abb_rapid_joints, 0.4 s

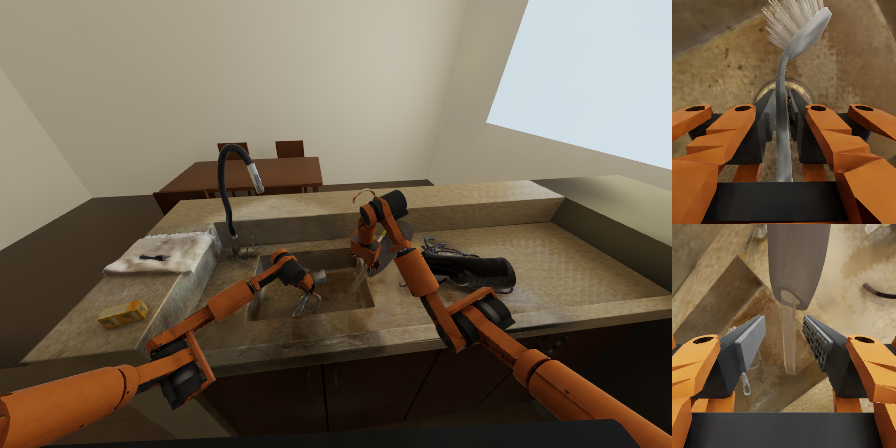R joints 158 -101 -112 -64 3 110 63, 610 -112 233, 41 -8 -91, -59 -78 -20, 42. L joints -127 -97 142 -67 -14 74 -29, 648 96 60, 37 -17 -91, -38 -92 2, 12. Torso joints 90. Base. Camera 53 0 792, 83 -2 -56, -3 -100 -1
T_ROB_R: MoveAbsJ [157.7,-101.4,-112.0,-64.5,3.0,110.3,62.6], vmax, fine, tool0;
T_ROB_R: g_MoveTo 42.5;
T_ROB_L: MoveAbsJ [-126.6,-96.6,142.0,-66.8,-14.1,73.6,-28.9], vmax, fine, tool0;
T_ROB_L: g_MoveTo 12.1;
Set_torso [90.1];
Set_base [0.0,0.0,0.0];

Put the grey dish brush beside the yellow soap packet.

T_ROB_R: g_MoveTo 43.4;
T_ROB_L: MoveAbsJ [-132.8,-88.4,130.3,-75.7,-25.3,89.4,-25.9], vmax, fine, tool0;
T_ROB_L: g_MoveTo 0.0;
